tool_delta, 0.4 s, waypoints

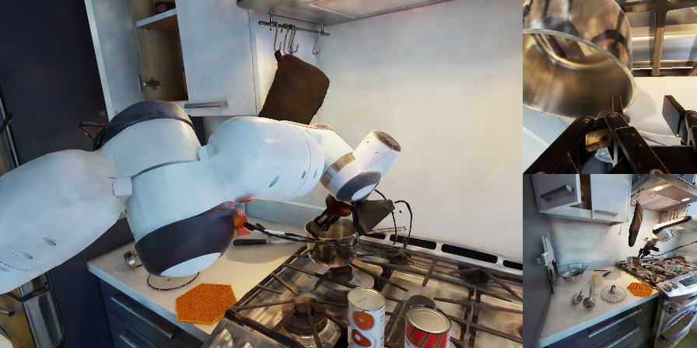R 136 394 818, -34 80 49, -73 11 -67, 44. Camera 568, -2 26 97, 100 8 0

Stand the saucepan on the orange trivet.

R503497543501501500500
